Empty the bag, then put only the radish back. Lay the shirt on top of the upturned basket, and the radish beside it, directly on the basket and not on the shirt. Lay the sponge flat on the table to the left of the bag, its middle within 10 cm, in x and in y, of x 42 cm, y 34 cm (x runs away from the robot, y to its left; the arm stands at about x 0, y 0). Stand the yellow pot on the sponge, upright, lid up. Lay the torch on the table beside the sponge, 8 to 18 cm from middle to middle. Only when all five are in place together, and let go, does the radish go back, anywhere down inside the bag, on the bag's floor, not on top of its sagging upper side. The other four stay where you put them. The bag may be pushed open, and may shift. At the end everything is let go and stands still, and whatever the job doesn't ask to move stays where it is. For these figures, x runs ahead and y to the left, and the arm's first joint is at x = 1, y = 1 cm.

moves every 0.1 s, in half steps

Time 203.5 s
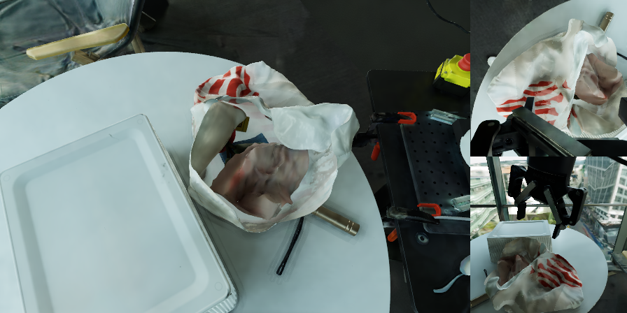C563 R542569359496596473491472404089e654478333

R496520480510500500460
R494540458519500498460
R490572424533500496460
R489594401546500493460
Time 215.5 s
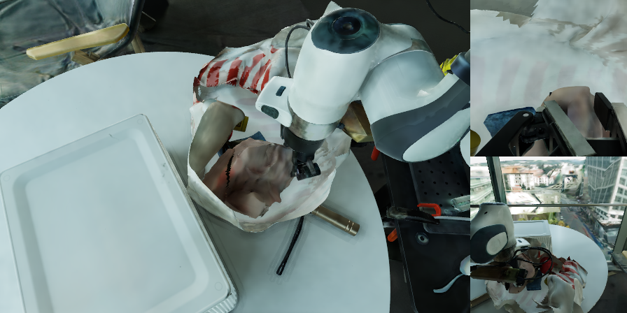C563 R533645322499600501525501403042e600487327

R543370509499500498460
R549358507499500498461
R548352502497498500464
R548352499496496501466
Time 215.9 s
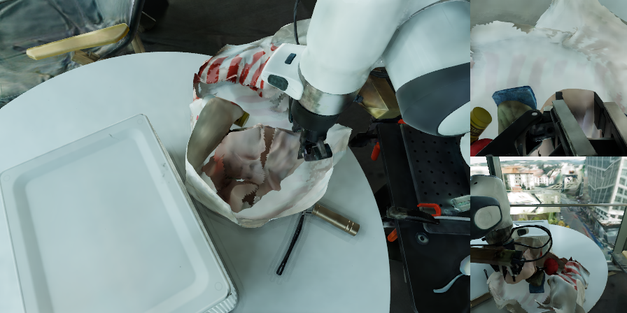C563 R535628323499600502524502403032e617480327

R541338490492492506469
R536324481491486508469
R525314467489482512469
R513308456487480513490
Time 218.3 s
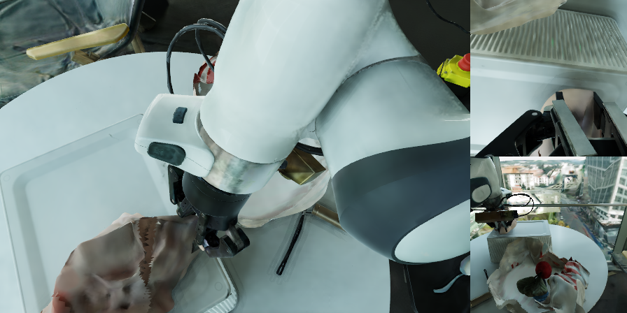C563 R487607275467591476559501419032e602487317

R497506497496496501490
R497504497496496501490
R497502497496496501540
R499502498496496501540
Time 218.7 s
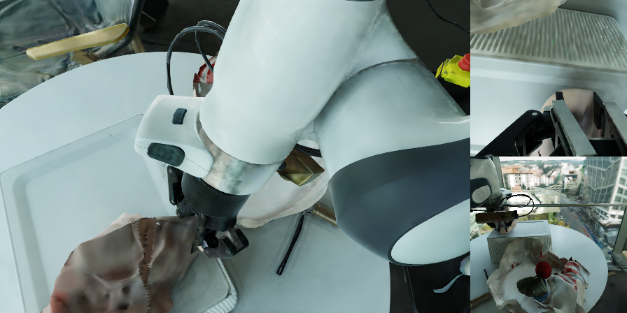C563 R487607275466591476559501419032e601487316

R499502498496496501540
R499502498497494503534
R499498498498496501525
R499496498498496501516
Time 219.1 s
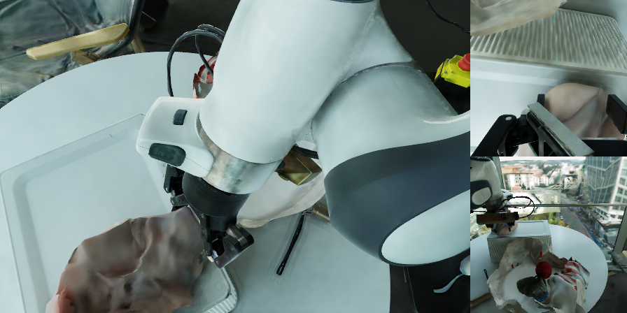C563 R487608274466591475560500420072e600487317

R499494498500498500507
R502496499
hold
hold
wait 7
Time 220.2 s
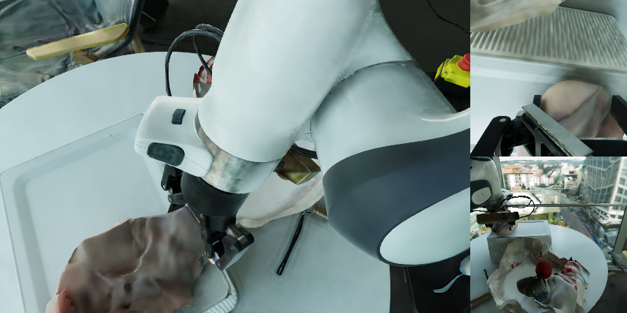C563 R487608274466591474560500420076e600487317

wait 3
R500498503
R500498503
R500498503
hold
hold
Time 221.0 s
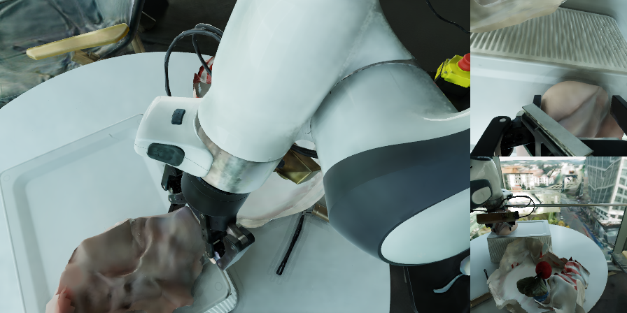C563 R487608274467591475561500421076e601487317

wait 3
R508478507
R519454513
R531430532
R543412547
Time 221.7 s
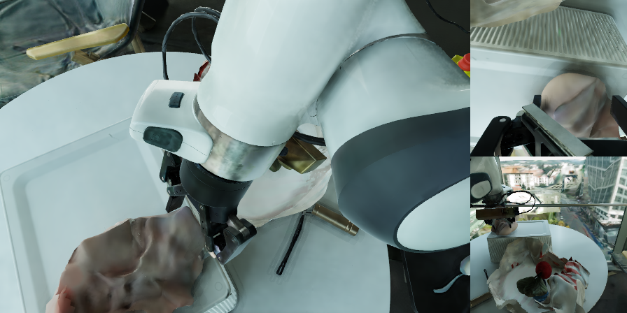C563 R487602276467591474560500420076e605485318

R555418584500500503500
R563428613
R570458641498498504513
R571482654495498504513
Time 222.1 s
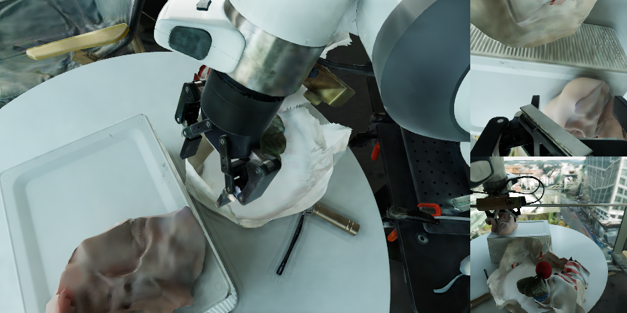C563 R494591292466591475559500419084e618480323

R569514652497498505510
R567534649497498505500
R563548645497498505500
R559552643496498508500
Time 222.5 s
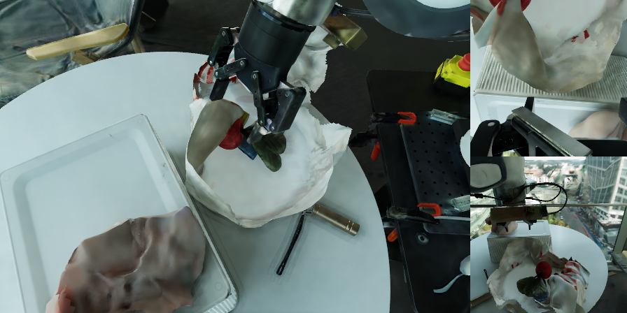C563 R503595316465590473558499419089e624478327

R556552642496498508500
R553552642498498510500
R550550642498498510500
R549548640498498510500
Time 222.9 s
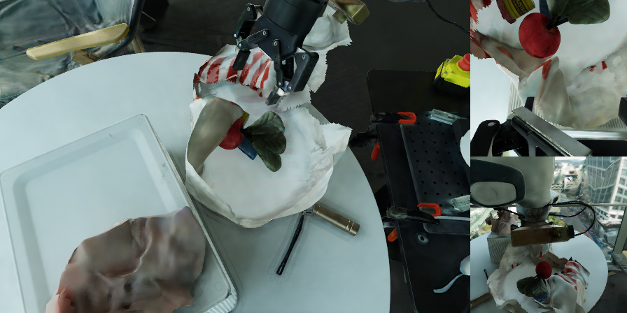C563 R511603338462588471558498419089e625478331

R540538622499498508500
R532532603501498507500
R516522564
R505516532
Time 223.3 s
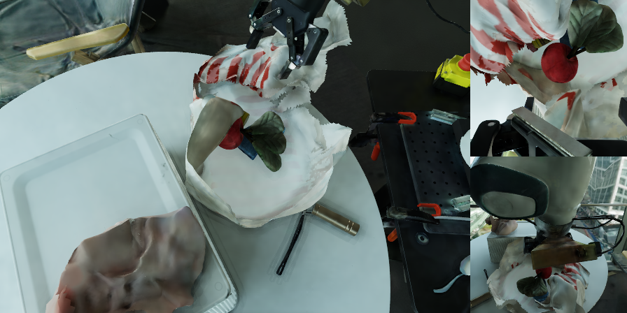C563 R516606352461587470558499419089e625478333

R497514513
R495512507
R496512508
R496512508
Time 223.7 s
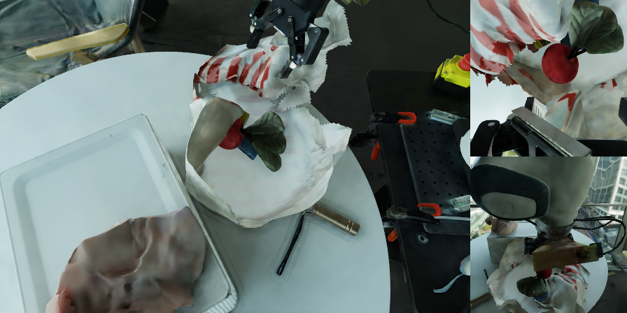C563 R516606352460587470559499419089e625478333

R496512508
R495508509
R495504509
R493500508
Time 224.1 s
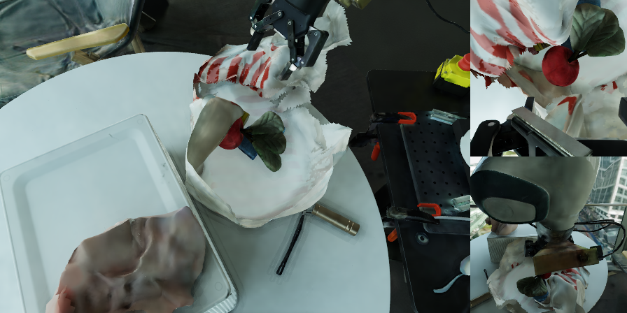C563 R516608353460587470559499419089e624479333

R494498505
R495498504
hold
hold
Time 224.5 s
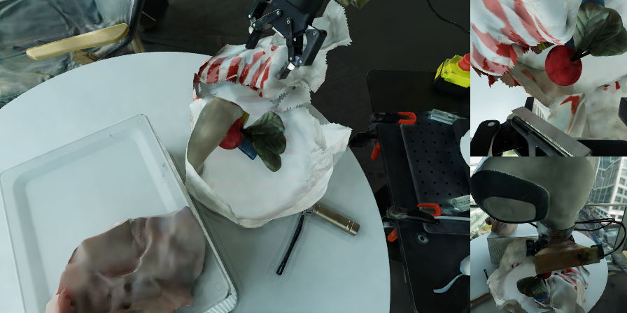C563 R516607353459587471559500419089e623479333

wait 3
R490524490
R478550482
R462584472
R451612465
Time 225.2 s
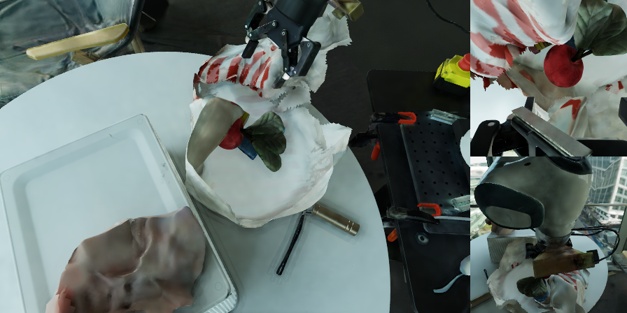C563 R514611351458586470558500419089e619480333

R441628463
R436636462
R439624469
R441608475
